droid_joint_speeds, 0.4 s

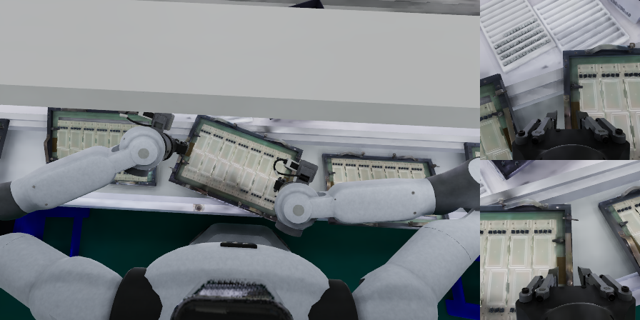R joints 18 43 -80 140 138 26 82, 290 -143 105, 33 -10 -94, -30 -95 0, 31. L joints 0 -23 51 -126 -124 40 -61, 399 192 107, 33 -10 -94, -31 -95 -1, 29. Camera 123 -2 1022, 25 1 -97, 5 -100 0

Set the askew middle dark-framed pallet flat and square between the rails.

[-0.01, 0.06, -0.20, -0.10, -0.08, 0.09, -0.15, 0.67, -0.11, -0.03, 0.31, 0.08, 0.19, -0.15, 0.17, 0.68]
